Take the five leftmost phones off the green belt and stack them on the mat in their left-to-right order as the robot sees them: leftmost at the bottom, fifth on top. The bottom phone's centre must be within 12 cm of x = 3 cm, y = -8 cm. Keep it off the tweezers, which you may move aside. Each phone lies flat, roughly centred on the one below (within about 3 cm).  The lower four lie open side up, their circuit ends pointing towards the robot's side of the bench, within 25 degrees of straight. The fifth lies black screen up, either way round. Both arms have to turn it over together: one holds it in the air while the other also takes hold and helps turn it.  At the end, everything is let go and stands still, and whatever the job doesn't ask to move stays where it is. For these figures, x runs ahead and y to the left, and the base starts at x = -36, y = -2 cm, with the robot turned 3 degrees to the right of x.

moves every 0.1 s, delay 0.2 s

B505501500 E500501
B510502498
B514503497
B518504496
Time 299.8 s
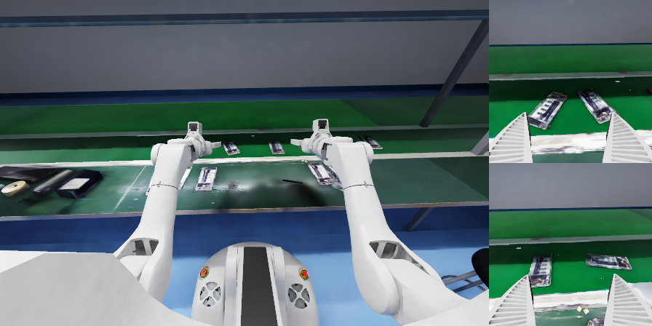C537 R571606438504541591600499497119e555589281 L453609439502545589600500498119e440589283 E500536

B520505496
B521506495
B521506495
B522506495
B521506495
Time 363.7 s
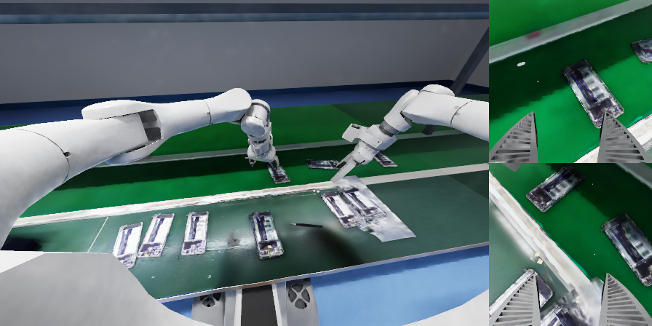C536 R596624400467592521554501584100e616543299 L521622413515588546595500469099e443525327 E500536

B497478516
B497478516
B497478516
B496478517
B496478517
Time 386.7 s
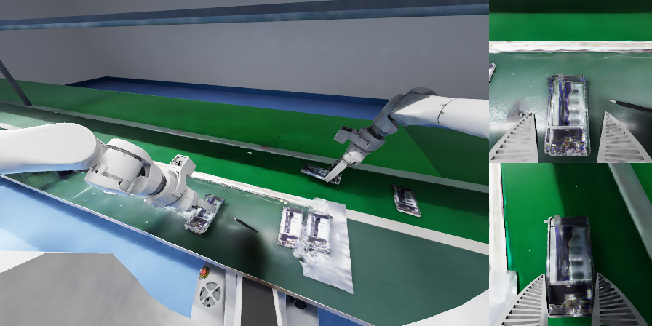C536 R587633402467592521554501584072e610545301 L457625353517587546594500465099e378511275 E500536

R486497491499507501500 L515491506497497492505
R481497486498510502500 L519490509497496489500
R476496481496514504500 L525488513496496486500
R474496478494516505500 L529487514495495484500e505488510
R473495476493516506500 L529486516495494483500
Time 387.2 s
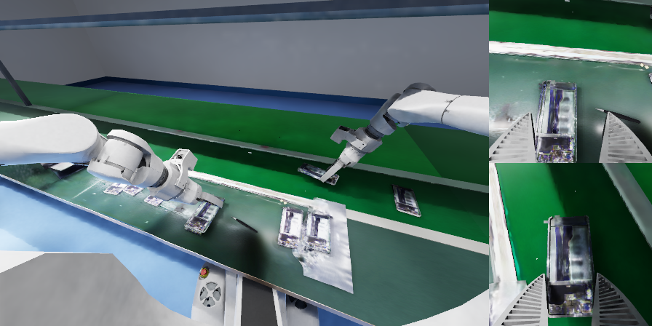C536 R580631399468592523564503576072e613545298 L463622356526586543594487469107e378510276 E500536

R472494477493516507500 L529482520496495482500
R474494478492516507500 L527485518496495482500
R474494478492515508500 L526489515496494482500
R473492479493515509500 L525489514496495482500
R474493480493515510500 L524489513495495481500
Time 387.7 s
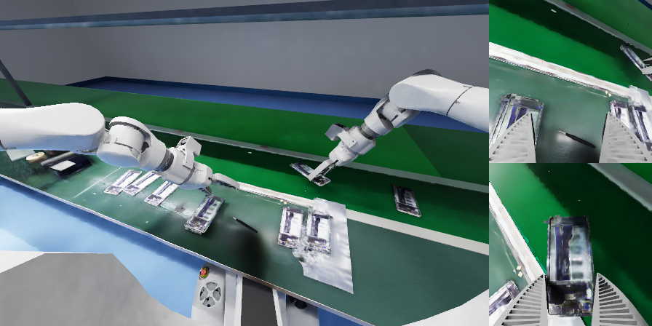C536 R566624391463590524583519553072e614547296 L479614363549578539587456478107e380506281 E500536

R475492481493514510500e510499489 L522490514496495481500
R476489485494514511500e516492484 L521491514496495482500e507500515
R479474499497516511500 L520491513496495482500e508500516
R479474499497515511500 L519486516498495482500
R488487498498509507500 L510494509498497489500
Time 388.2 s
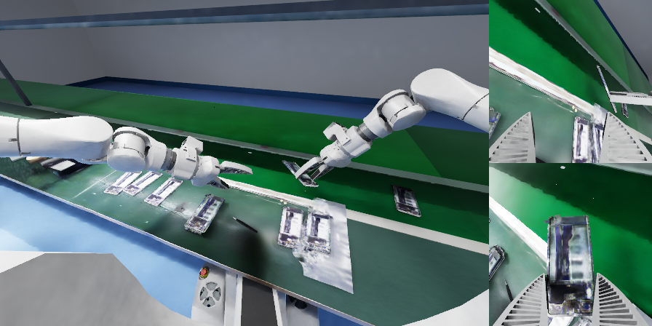C536 R551616382452584526587541527072e617549291 L491608370570560538568428489107e382508286 E500536

R488488498499508507500 L508497507498497490500
R479479497498511511500 L513492510498497486500
R485483499498509509500 L509497508498497489500e507504514
R488481502499508508500 L507498507498497489500
R482473502499508511500 L510490511499497486500
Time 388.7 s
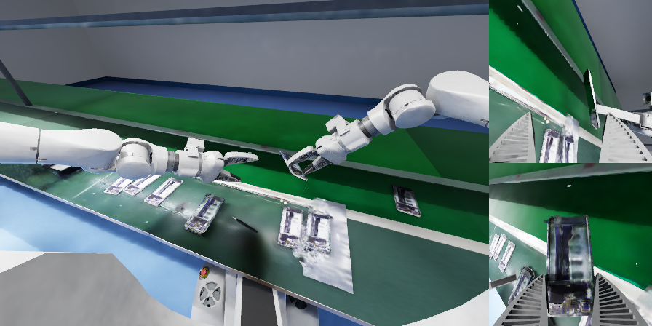C536 R542606381444576532582556511072e622547284 L499603375581543540549413494107e385510292 E500536

R484476503499507510500 L508495509498497488500
R485476504499506509500 L508497508498497487500
R482471505500505511500 L510492511498497484500
R489481504500504507500 L505499506498498490500
R491483504500502506500 L505499506498498489500
